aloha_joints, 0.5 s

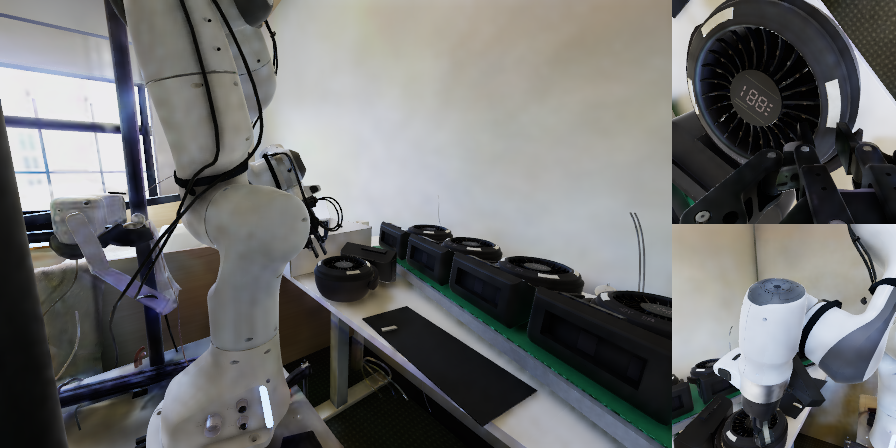R joints 21 -16 36 -154 -26 141 24, 287 300 127, 37 -21 -90, -73 54 -42, 23. Camera -75 -438 381, 48 85 -20, 87 -49 1
[0.369, -0.275, 0.631, -2.685, -0.457, 2.454, 0.414, 0.26]

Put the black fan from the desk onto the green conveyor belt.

[0.226, -0.105, 0.521, -2.424, -0.239, 2.391, 0.721, 0.97]
